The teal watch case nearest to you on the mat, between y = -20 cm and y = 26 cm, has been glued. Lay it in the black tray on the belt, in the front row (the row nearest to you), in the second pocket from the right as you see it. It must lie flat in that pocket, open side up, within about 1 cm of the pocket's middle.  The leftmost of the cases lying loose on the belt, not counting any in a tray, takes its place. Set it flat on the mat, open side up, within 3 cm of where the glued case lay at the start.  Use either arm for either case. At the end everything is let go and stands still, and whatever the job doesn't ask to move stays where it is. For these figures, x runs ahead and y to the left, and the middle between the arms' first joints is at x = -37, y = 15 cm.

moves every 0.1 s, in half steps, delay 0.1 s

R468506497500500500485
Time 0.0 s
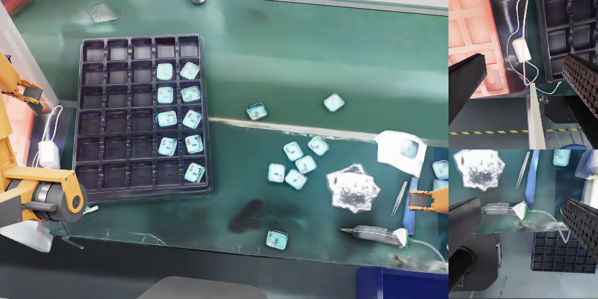C567 R597724314503598521599500487073e607704254 L400717359502600502599498487072e420686306

R438512498502504500485 L504502496
R403518496502504500489 L504502498
R385522494
R375522493502504502500
R375524493502506502500
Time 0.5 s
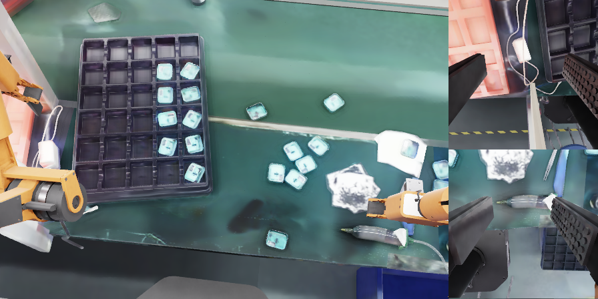C567 R572729312504598521599499484056e593708254 L400717359502600502599498487072e420686306

R373524495500506500500e418510504
R373524493500506500500e420506502
R375524495
R375524493502504500500
R393548495
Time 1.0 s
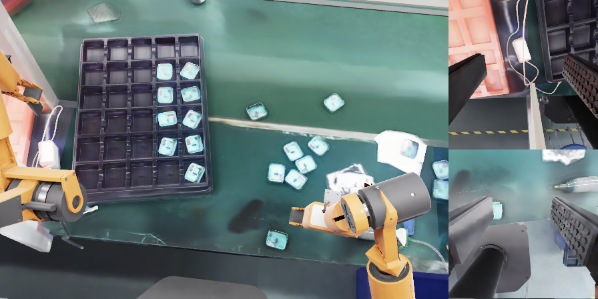C567 R540736309506598521598499479056e574711251 L400717359502600501599498487072e420686306

R413572497502504502500
R453580497
R484578500
R500562502
R502546502
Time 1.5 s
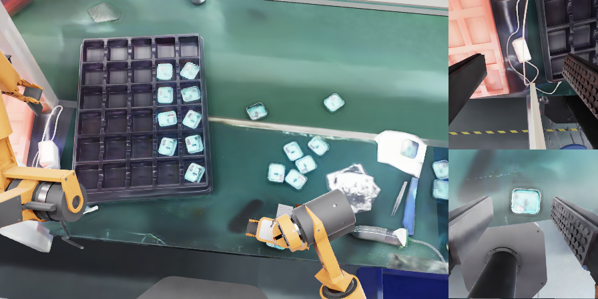C567 R527754308505597522598500478056e567713242 L400717359502600501599498487072e420686306

R500524504
R502506504
R501498506
R501500506
R501500506
R503500506
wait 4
R502508502500502500460
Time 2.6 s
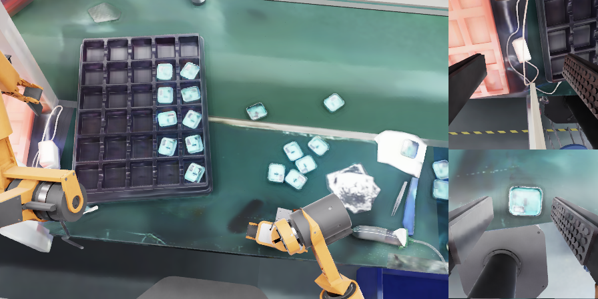C567 R528757308505597522597500478056e568714239 L400717359502600501599498487072e420686306

R502516502500502500460
R502518502500502500461
R504520504500504500481
R504520504
R502520502500504500506
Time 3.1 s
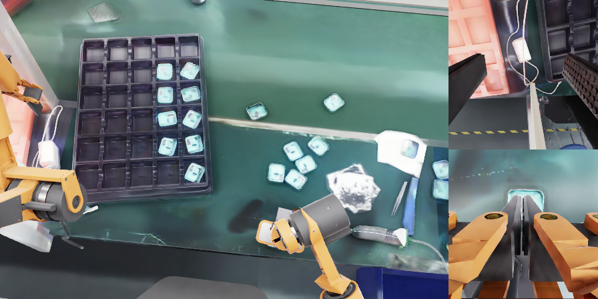C567 R528762309505597522597500475002e569714238 L400717359502600501599498487072e420686306

R502520502500504500505
R502520500498500498505
R500518500498500500505
R500516500500500500505
R500508500500500500526
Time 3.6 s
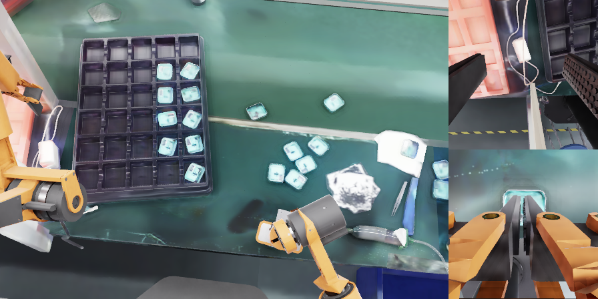C567 R529767310506597522596500474003e569714237 L400717359502600501599498487072e420686306

R500502500500500500526
R502500500500500500518
R500500500500500500511
R500500500500500500511
R500500500500500500511
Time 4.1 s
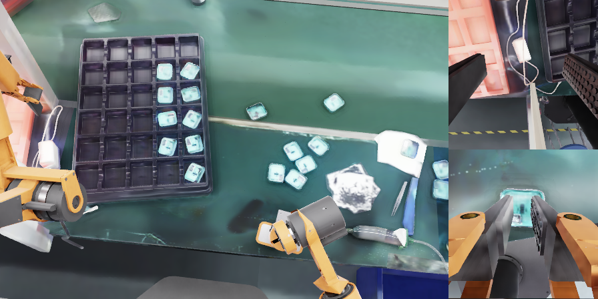C567 R529767310506597521596500474018e569714238 L400717359502600501599498487072e420686306

R500482504500500500511
R499462506500500500511
R492440519500482500511
R485426530500462500511
R483432532502466500511
R485444528502474500511
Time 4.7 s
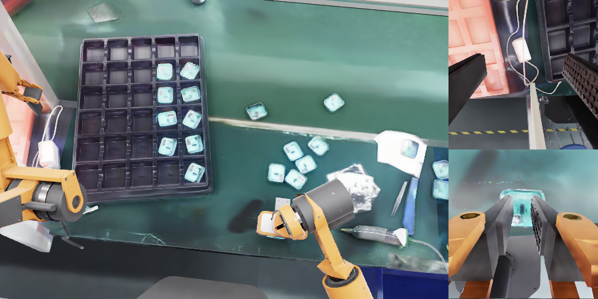C567 R527753314503598522600499492018e569712246 L400717359502600501599498487072e420686306

R491470515500486500511
R499490506500496500511
R500500500500500500511
R498500500500500500511
R498500500500500500511
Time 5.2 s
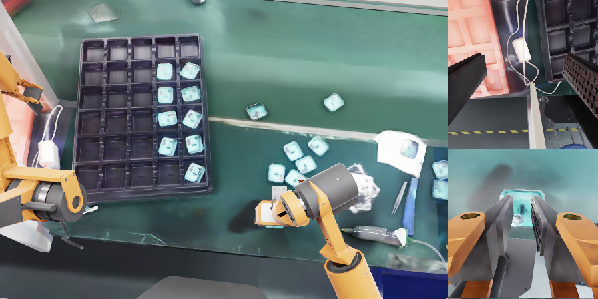C567 R526749316501597522600499499018e569710254 L400717359502600501599498487072e420686306

R500500500500500500511
R500500500500500500511
R500500500500500500511
R471492513500482500511
R443482528500464500511
R424476540500444502511
R416478543500428502511
R420482540502426500511
R425486538502426500511
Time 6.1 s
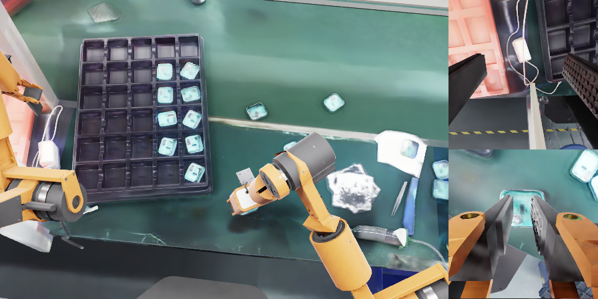C567 R507745325489598519586499551018e566704268 L400717359502600501599498487072e420686306

R427490538500426500511
R429492537500426500511
R425492538500426502511
R423494538500426502511
R416496543500428500511
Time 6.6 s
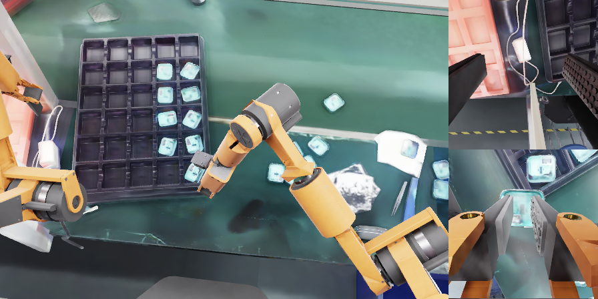C567 R490744333480598508538500593018e561694283 L400717359502600501599498487072e420686306

R410496545500430500511
R418506541500452500511
R429516535500476500511
R456526519500490500511
R481530508502498500511
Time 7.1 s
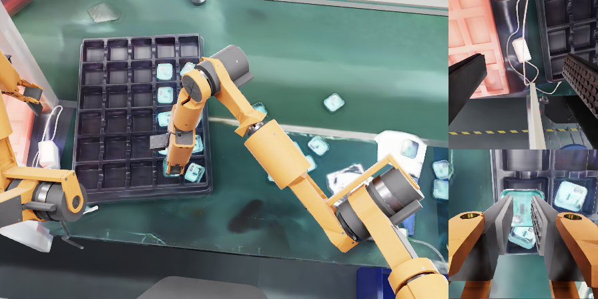C567 R468747344478597498493500600018e546678295 L400717359502600501599498487072e420686306

R494520503500500500511
R498506500500500500511
R500500500500500500511
R500500500500500500511
R500500500500500500511
R500500502500500500511
R498512500500500500511
R494524501500500500511
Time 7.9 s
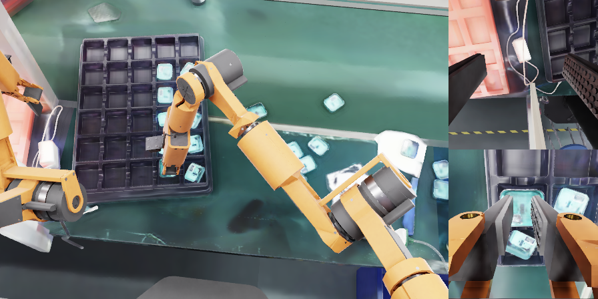C567 R468750344478598498493500600018e544677294 L400717359502600501599498487072e420686306

R494528501500500500511
R496530498500500500511
R498528500500500500511
R500524500500500500511
R500518500500500500511
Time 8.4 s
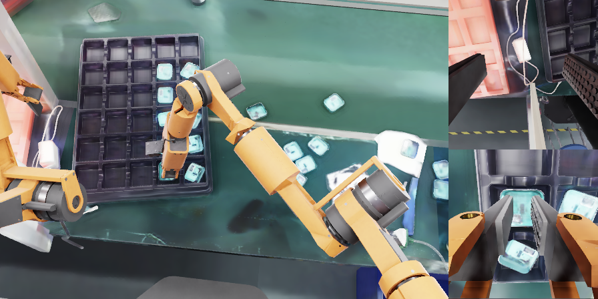C567 R467757344478598498493500600018e542678293 L400717359502600501599498487072e420686306

R500514500500500500511
R500508500500500500496
hold
hold
hold
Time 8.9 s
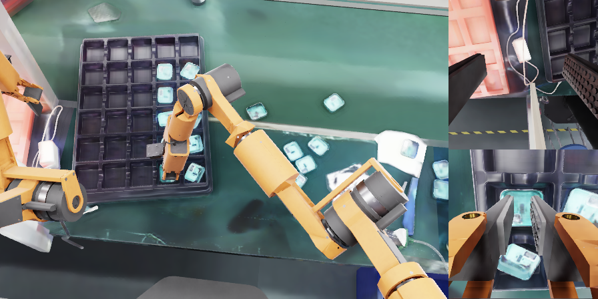C567 R467759344478598498493500600015e542678293 L400717359502600501599498487072e420686306

hold
hold
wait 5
R500476500
R500452502
R524438522500508500500
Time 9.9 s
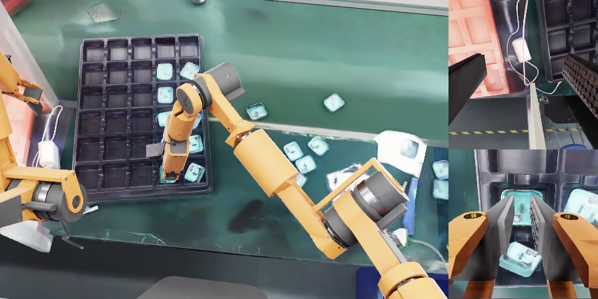C567 R467755344478598498492500600015e544678294 L400717359502600501599498487072e420686306

R546430540500518500500
R573458561500532502540
R586488576500542502540
R597502583500550500539
R595500581502554502519
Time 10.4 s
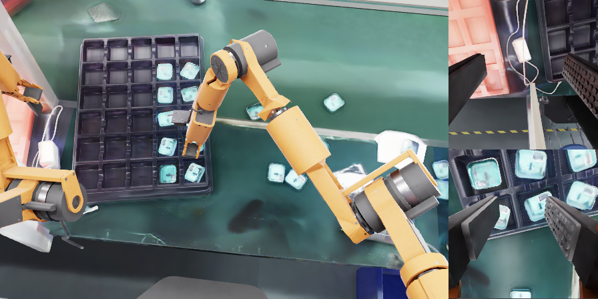C567 R485746360478597505525501597056e554677298 L400717359502600501599498487072e420686306

R595500581502556502508
R595500581500556502500
R593500579500552502500e525496508
R595500581502550502500e519490510
R586512574502542500500
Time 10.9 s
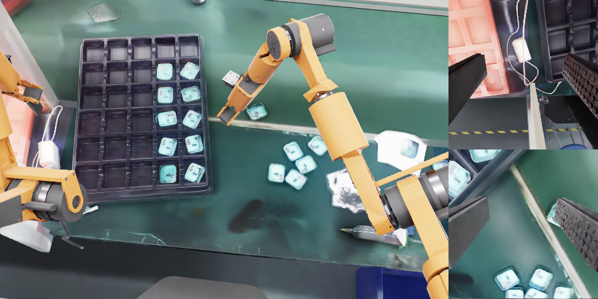C567 R509746381481597517568500573062e563677301 L400717359502600501599498487072e420686306

R581522568502532500500
R551540543500516500500
R526558521
R509550509
R502538502
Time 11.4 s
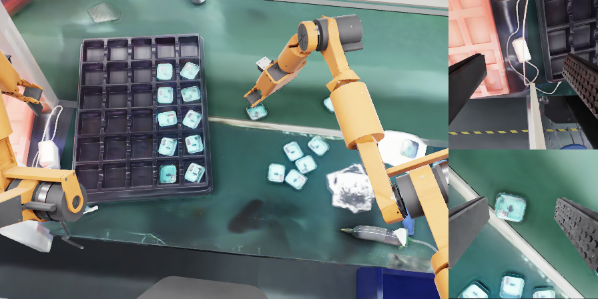C567 R523757391485597520579500562062e565674303 L400717359502600501599498487072e420686306

R498520500
R500506500
hold
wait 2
R489512493500516500494
R478524486500530500494
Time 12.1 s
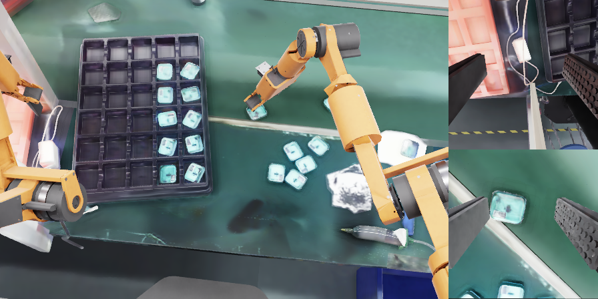C567 R521760391485597521582500558062e563674303 L400717359502600501599498487072e420686306

R478530486500524500495
R487532491500518500500
R493526495500510500500
R498520496
R500510500500500500478
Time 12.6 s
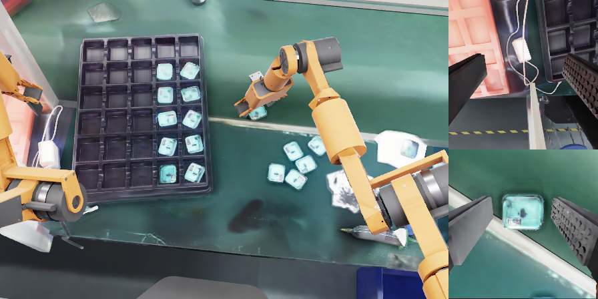C567 R518767389489597523589500545056e560677300 L400717359502600501599498487072e420686306

R500504500500500500478
R500500500500500500485
R500500500500500500492
R500500500500500500492
R500500500500500500492
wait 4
R500474500
R500448498
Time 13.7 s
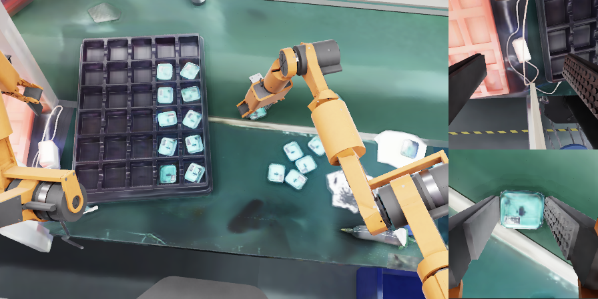C567 R518767389489597522589500546044e560677300 L400717359502600501599498487072e420686306

R505428471
R511416447
R517448408
R520478383
R523502369
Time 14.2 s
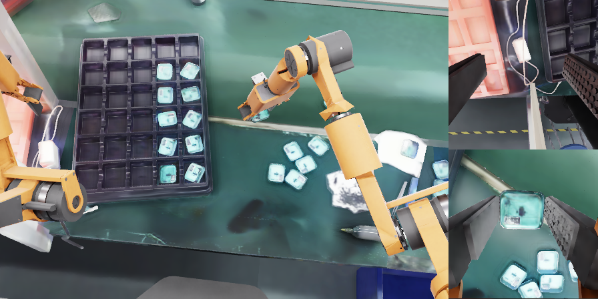C567 R519749371488597523589500546044e570689290 L400717359502600501599498487072e420686306

R521504373e529572411
R521506371e525566407
R519504371
R519504373
R519504373
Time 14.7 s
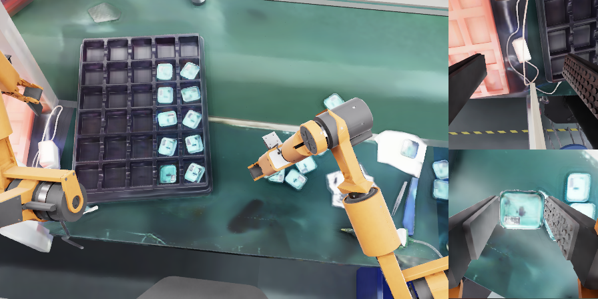C567 R524749338488597523589500546044e578705267 L400717359502600501599498487072e420686306

R518510382
R517514392
R513532414
R511548433
R508556457
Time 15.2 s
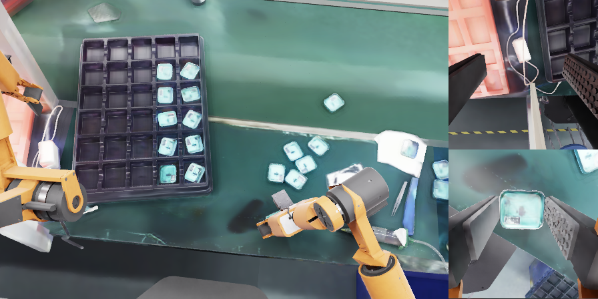C567 R528754315488597523589500546044e584712249 L400717359502600501599498487072e420686306

R504558478
R503550492
R502542496
R500528498
R500518498
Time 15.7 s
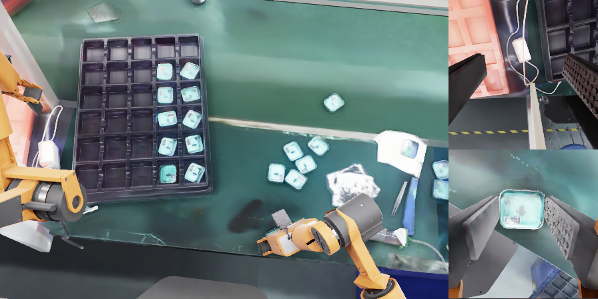C567 R528766310488597523589500546044e588714240 L400717359502600501599498487072e420686306

R500508500
hold
hold
hold
R502500500500500500516
R500500500500500500516
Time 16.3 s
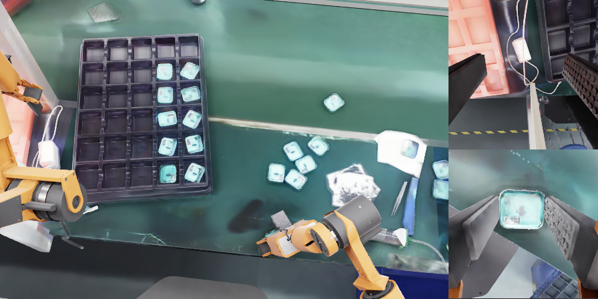C567 R528768310488597523589500546045e588714239 L400717359502600501599498487072e420686306

R500500500500500500513
hold
hold
hold
hold
R500480498500500500516
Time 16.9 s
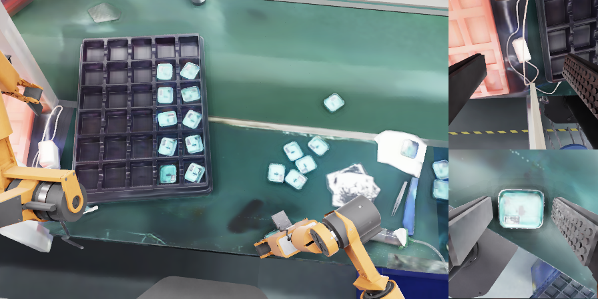C567 R529768310488597523589500546057e588714240 L400717359502600501599498487072e420686306

R502460498500500500515
R505434491500500500512
R509414485
R512416477
R515424472
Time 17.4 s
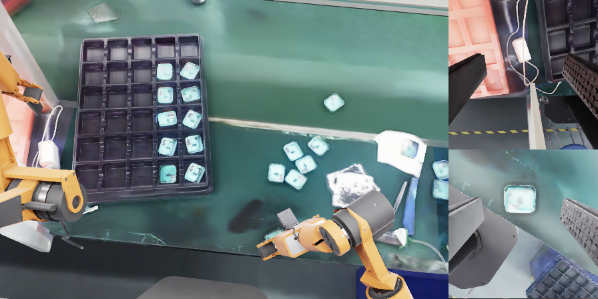C567 R531751306489597522589499546070e587713243 L400717359502600501599498487072e420686306

R513438474
R510448479
R505472489
R502494498
hold
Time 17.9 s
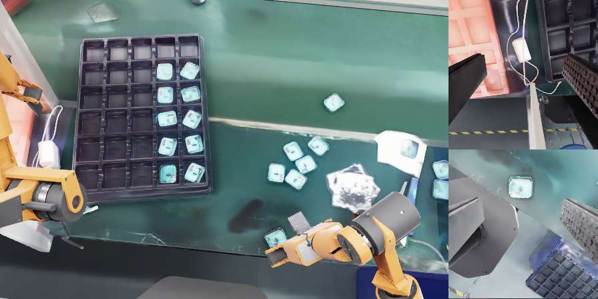C567 R533741302489597523589499546070e586712247 L400717359502600501599498487072e420686306

hold
hold
hold
hold
hold
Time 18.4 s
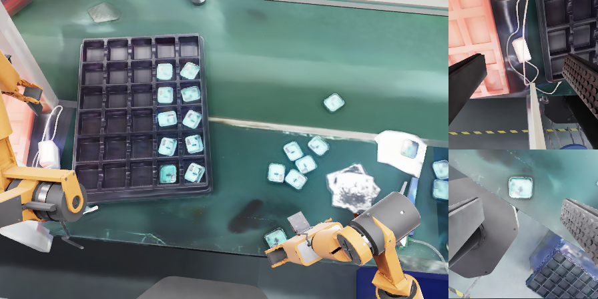C567 R533741302489597523589499546070e586712247 L400717359502600501599498487072e420686306

hold
hold
hold
hold
hold
